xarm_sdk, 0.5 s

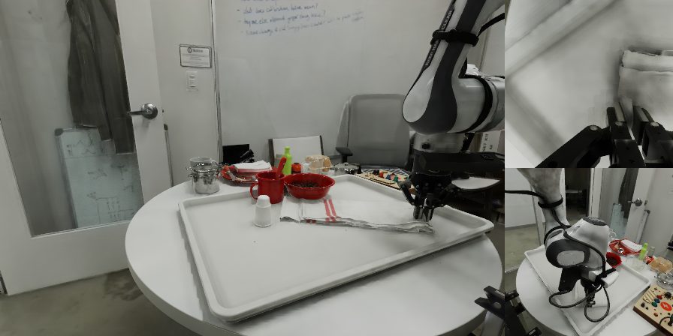R 414 -151 23, 1 0 -100, 66 75 1, 9. Camera 127 480 297, 85 -46 -25, -48 -88 -1
arm.set_servo_cartesian([413.9, -150.5, 23.4, 179.6, 0.6, 138.6])
arm.set_gripper_position(91)

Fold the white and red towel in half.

arm.set_servo_cartesian([404.6, -142.9, 144.6, 179.8, -0.2, 142.4])
arm.set_gripper_position(4)
